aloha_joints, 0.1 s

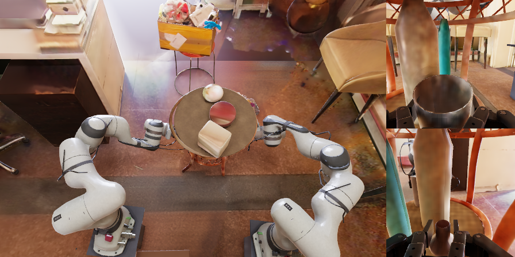R joints 134 -85 -129 -97 24 136 -133, 594 -155 321, 2 97 -24, 100 -2 0, 33. L joints -146 -88 128 -97 -33 136 139, 527 13 330, -14 -98 -11, -99 14 2, 71. Camera -121 15 1568, 50 3 -86, 10 -99 2
[-2.543, -1.539, 2.241, -1.693, -0.577, 2.370, 2.420, 0.81, 2.331, -1.480, -2.252, -1.693, 0.415, 2.381, -2.328, 0.37]

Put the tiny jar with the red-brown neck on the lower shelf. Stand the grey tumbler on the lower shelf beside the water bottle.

[-2.562, -1.513, 2.245, -1.712, -0.588, 2.404, 2.424, 0.35, 2.374, -1.462, -2.278, -1.684, 0.477, 2.397, -2.362, 0.00]
